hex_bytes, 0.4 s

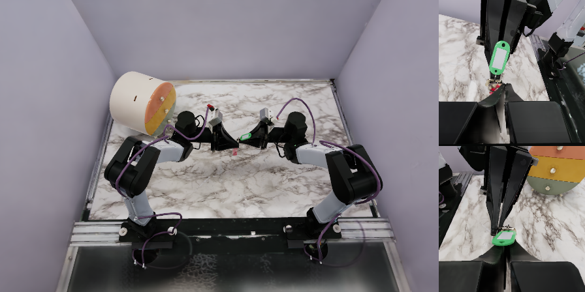R 86 765 468, -100 1 4, 4 2 100, 2. L 58 767 452, 100 0 -5, -4 -29 -96, 4. Camera 954, 0 87 50, 100 0 0

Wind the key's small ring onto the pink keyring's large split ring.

7FF7EA8118198017FDFFF7BC7FF7FD819801B93FFF
